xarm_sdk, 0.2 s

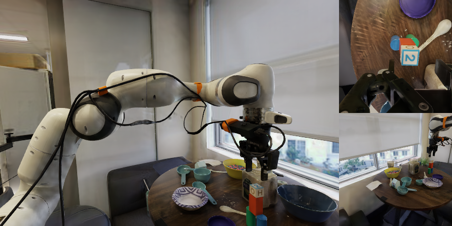R 647 -209 192, -1 1 -100, 21 98 1, 62. Camera 166 -554 439, 44 89 -7, 89 -45 -3
arm.set_servo_cartesian([646.9, -208.9, 192.4, 179.6, -0.7, 168.2])
arm.set_gripper_position(605)

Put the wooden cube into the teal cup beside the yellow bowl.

arm.set_servo_cartesian([648.7, -209.9, 154.8, 179.7, -0.2, 166.1])
arm.set_gripper_position(600)
